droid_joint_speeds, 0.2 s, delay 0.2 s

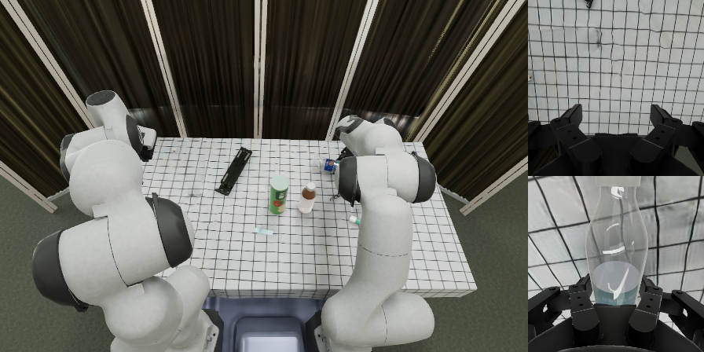R joints 3 42 -15 -101 46 134 16, 653 -310 33, 10 36 -93, -97 24 -1, 55. L joints 53 -9 -31 -132 -6 125 70, 457 429 265, 0 0 -100, -100 -1 0, 85. Camera -107 29 1114, 55 -1 -84, 1 -100 2

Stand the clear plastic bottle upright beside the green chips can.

[0.06, -0.20, -0.07, -0.06, -0.11, -0.11, 0.12, 0.82, 0.00, 0.00, 0.00, 0.00, 0.00, -0.01, 0.00, 0.00]
